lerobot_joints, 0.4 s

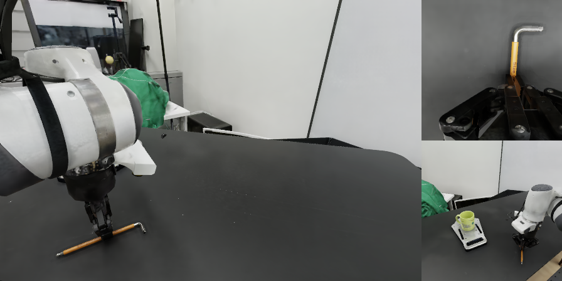R joints -23 23 12 -156 -70 176 -75, 331 27 14, 1 0 -100, -72 -69 -1, 7. Camera 72 -242 374, 88 18 -43, 21 -98 2
{"j1.pos": -22.8, "j2.pos": 22.9, "j3.pos": 12.0, "j4.pos": -156.1, "j5.pos": -70.4, "j6.pos": 176.2, "j7.pos": -74.9, "grip.pos": 8}

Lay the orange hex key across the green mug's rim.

{"j1.pos": -24.4, "j2.pos": 21.6, "j3.pos": 13.7, "j4.pos": -157.4, "j5.pos": -67.1, "j6.pos": 175.2, "j7.pos": -78.6, "grip.pos": 0}
